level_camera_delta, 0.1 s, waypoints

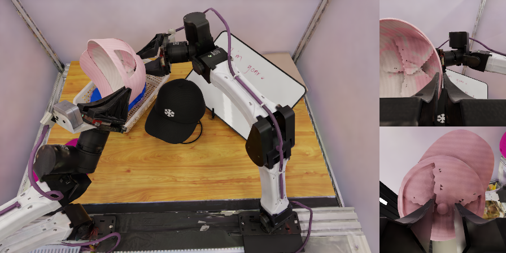R -151 464 457, -99 11 -3, 11 94 -32, 28. L -157 425 331, 39 -49 78, 83 -17 -53, 4. Camera 847, -1 87 49, 100 1 0

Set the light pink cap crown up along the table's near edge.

R499501502499501499472 L498497500500498499496
